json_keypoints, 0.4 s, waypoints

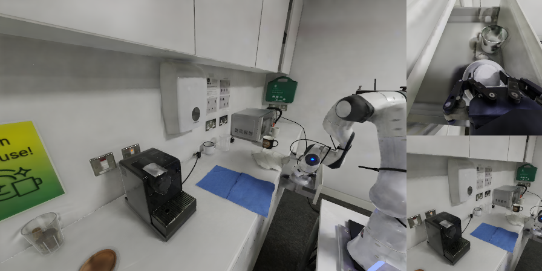R 292 -467 -115, 7 -69 -72, -99 -10 0, 72. Camera 287 705 545, 61 -71 -36, -76 -65 0
{"arm": {"points": [284.4, -384.0, -28.0, 338.2, -462.1, -114.7, 246.7, -471.3, -114.4]}}

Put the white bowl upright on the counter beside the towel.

{"arm": {"points": [287.2, -380.3, 118.1, 322.2, -460.6, 32.1, 271.0, -465.7, 31.5]}}
